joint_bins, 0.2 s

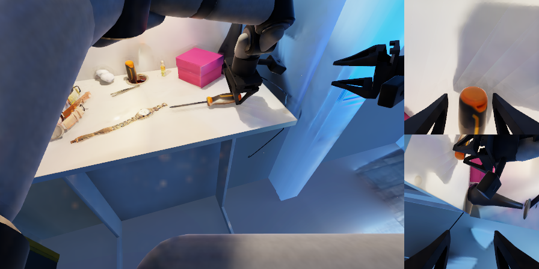R joints -36 98 -35 -112 -18 -49 7, 475 -247 124, 52 79 -33, 19 28 94, 44. L joints -97 3 -85 -69 51 64 -38, 538 -37 22, 20 5 -98, -95 -24 -20, 46. Torso joints 707. Base. Camera 64 62 348, 70 0 -72, 0 -100 0

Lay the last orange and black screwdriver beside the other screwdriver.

128 128 128 128 128 128 128 131 128 128 128 128 128 128 127 135 128 128 128 128
